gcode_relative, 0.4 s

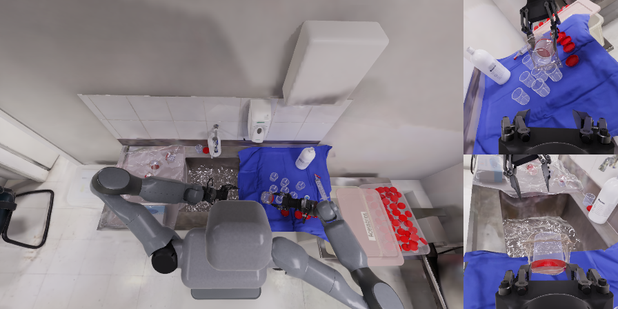R 284 -256 541, 34 71 -61, 94 -25 23, 51. L 304 -65 555, 18 -79 -59, -84 19 -51, 68. Camera -20 -11 1637, 47 -2 -88, 0 -100 2

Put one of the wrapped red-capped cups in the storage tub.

T1 G91 G1 X-7.8 Y-47.5 Z35.4 A-2.4 B11.2 C-11.6 S48.9
T2 G91 G1 X7.8 Y52.2 Z35.0 A7.9 B-3.7 C-3.4 S68.5
